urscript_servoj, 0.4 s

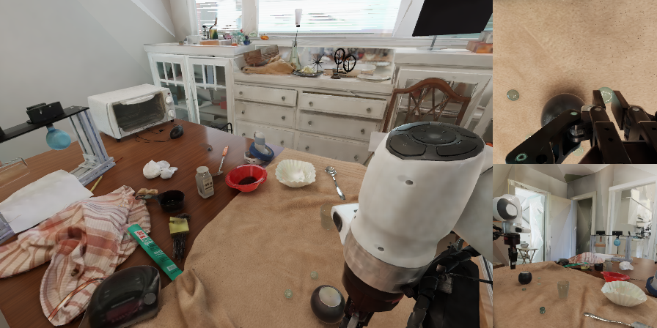R joints 29 6 9 -149 -4 154 50, 350 274 90, 1 -1 -100, 15 99 -1, 16. Camera 387 525 529, 45 -72 -52, -86 -52 -3
servoj([0.5064, 0.1028, 0.1500, -2.5937, -0.0748, 2.6869, 0.8641])
rq_move(209)

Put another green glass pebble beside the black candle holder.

servoj([0.5215, 0.2717, 0.1432, -2.5414, -0.1340, 2.7953, 0.9233])
rq_move(254)
